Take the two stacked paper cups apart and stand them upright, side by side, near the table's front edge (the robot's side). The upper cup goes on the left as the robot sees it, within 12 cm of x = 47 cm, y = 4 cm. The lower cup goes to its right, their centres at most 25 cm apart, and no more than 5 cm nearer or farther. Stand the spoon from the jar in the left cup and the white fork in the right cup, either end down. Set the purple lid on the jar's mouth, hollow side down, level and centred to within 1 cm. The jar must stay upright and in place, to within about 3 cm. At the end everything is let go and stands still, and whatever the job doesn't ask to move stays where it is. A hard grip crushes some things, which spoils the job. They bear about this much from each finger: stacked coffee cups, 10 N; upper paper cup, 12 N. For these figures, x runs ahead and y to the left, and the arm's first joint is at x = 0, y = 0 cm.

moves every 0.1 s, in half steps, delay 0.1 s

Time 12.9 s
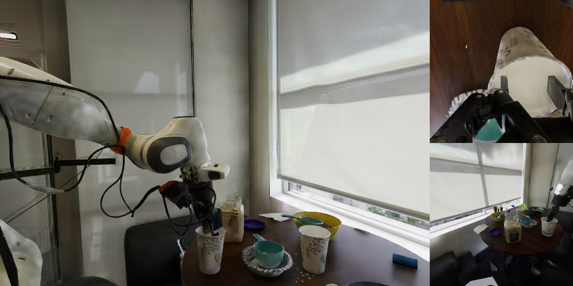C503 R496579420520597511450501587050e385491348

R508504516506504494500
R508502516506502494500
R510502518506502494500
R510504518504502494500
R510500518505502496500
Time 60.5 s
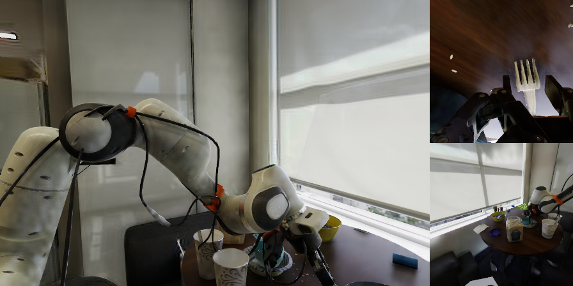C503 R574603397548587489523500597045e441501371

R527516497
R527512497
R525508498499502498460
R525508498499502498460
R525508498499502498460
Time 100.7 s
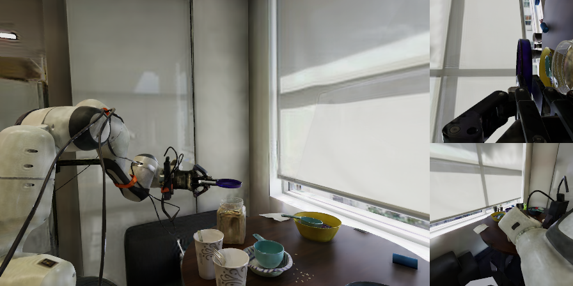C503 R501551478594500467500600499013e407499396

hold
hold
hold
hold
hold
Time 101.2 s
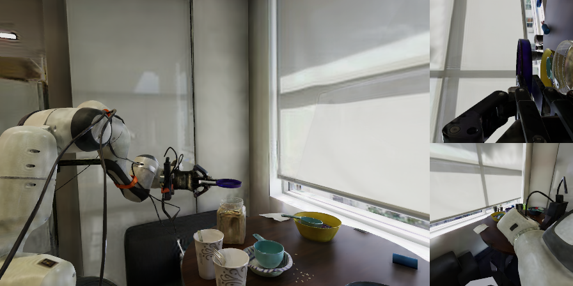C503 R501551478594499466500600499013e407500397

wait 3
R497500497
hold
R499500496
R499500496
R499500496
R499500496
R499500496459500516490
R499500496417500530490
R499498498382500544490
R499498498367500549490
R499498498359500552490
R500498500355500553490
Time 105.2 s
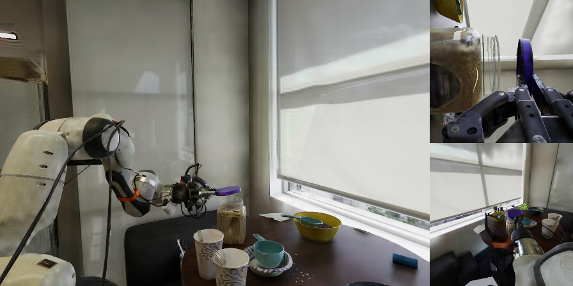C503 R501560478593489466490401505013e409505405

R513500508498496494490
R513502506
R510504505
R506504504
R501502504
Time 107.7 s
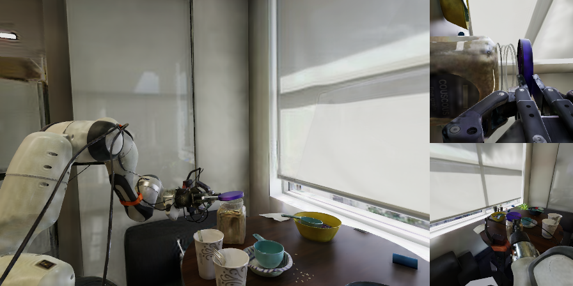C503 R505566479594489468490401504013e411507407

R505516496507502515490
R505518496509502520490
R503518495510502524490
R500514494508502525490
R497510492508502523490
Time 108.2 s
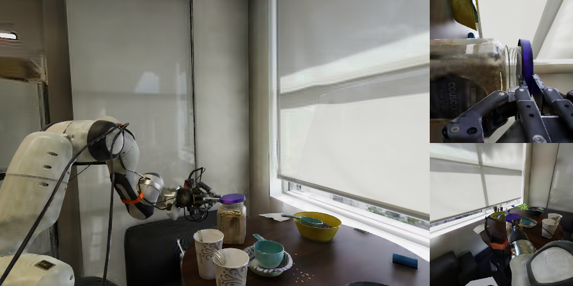C503 R505568480594497467497400500013e411506406

R497508492504500518490
R497508492502500512490
R497508492499500511490
R497508492499500509490
R497508492499500509490
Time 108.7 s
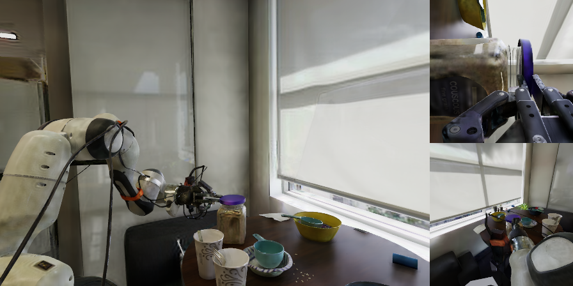C503 R505568480594502467501400498013e412505405

R497506492500500506490
R497502492
R497502492
R497502492
R498502494
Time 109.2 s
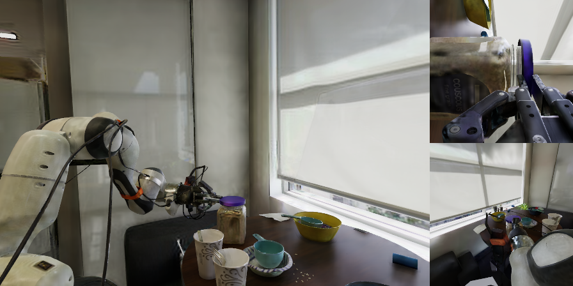C503 R505569479594505467504400498013e411505404

R499502496
hold
hold
hold
hold
R501502502500500500514
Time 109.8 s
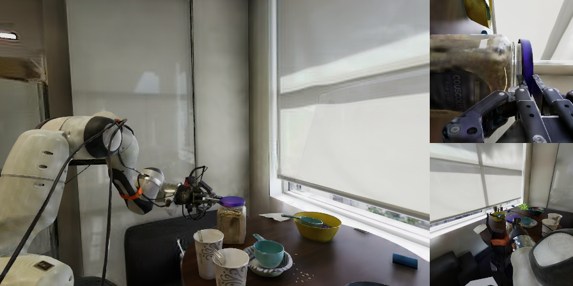C503 R505569479594505467505400498013e411504403

R501502502500500500509
R501502502500500500509
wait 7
R487496506
R474494511
R453486518502500499523
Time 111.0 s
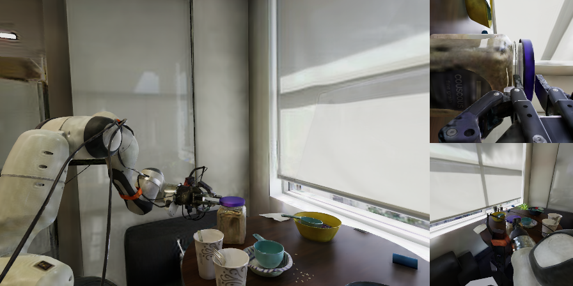C503 R504569479594505468505400499022e411504403

R439478520501502497523
R425462521499504498540
R416448520499504496540
R414434520497506497540
R413424519497506497534
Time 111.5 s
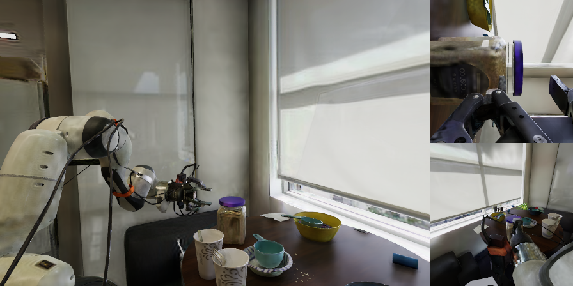C503 R493565485595506470505400497064e408504403

R440440510497506499525
R463460502496506499515
R485478492496506499505
R494488487495508497500
R496492489495508497500
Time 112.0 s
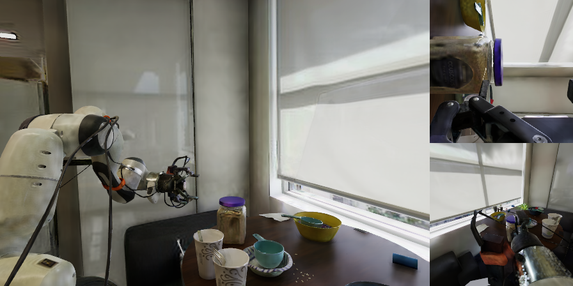C503 R486558487595506470505400496089e405503402

R496492489495506497500
R496494493497504499500
R495496497
R496498501
R497498503
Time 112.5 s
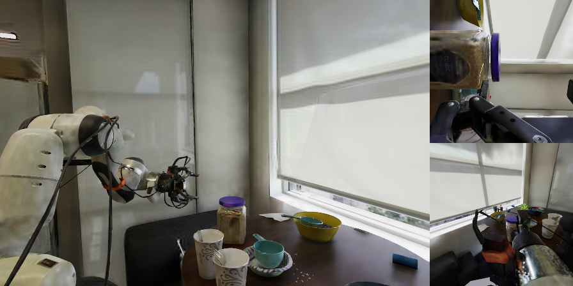C503 R485557485594505467505400498088e405503402

hold
hold
hold
hold
hold
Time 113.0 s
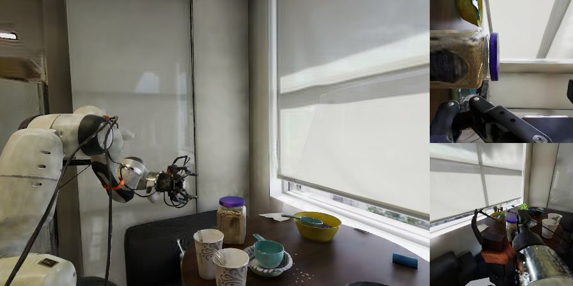C503 R485557486594505467504400498088e405503402

hold
hold
hold
hold
hold
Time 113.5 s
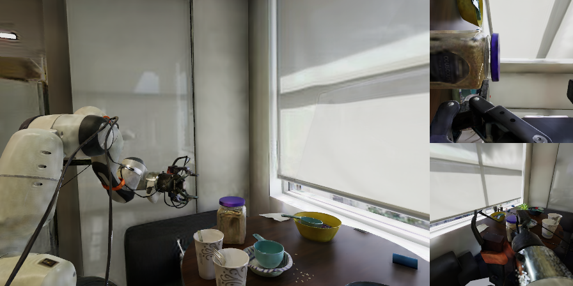C503 R485557486594505467504400498088e405503403

hold
hold
hold
hold
hold
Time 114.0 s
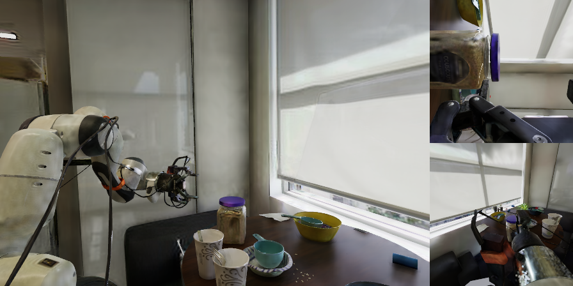C503 R485557486594505467504400498088e405503403

hold
hold
hold
hold
hold
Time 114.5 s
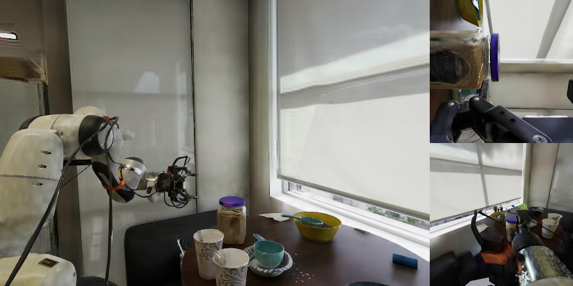C503 R485557486594505467504400498088e405503403

done
